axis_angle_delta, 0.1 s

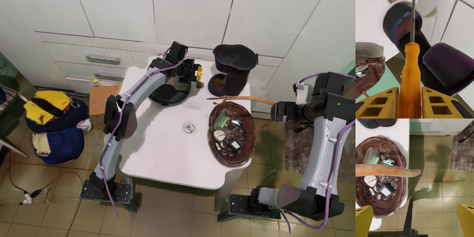R 273 -361 311, 44 0 -90, -1 -100 0, 93. L 508 -38 217, 42 -67 -61, 78 -8 62, 20. Camera -138 8 965, 48 3 -88, 9 -100 1

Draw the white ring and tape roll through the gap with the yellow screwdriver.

right position: 0.0 0.0 0.0
left position: -1.1 0.0 -3.2; rotation: -0.19 0.63 -0.75 2.1; gripper: 0.0
